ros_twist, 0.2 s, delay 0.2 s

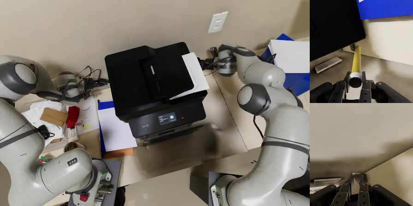R 768 -143 131, 30 81 -50, 2 -53 -85, 15. L 571 409 138, 44 -69 -58, 2 65 -76, 25. Camera 75 -13 1127, 35 9 -93, 11 -99 -5

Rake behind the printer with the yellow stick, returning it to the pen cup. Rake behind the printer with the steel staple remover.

right_twist: {linear: {x: -0.038, y: 0.171, z: -0.020}, angular: {x: -0.04, y: -0.14, z: 0.10}}
right_gripper: {position: 0.000}
left_twist: {linear: {x: 0.066, y: -0.133, z: -0.044}, angular: {x: -0.25, y: 0.00, z: 0.17}}
left_gripper: {position: 0.000}
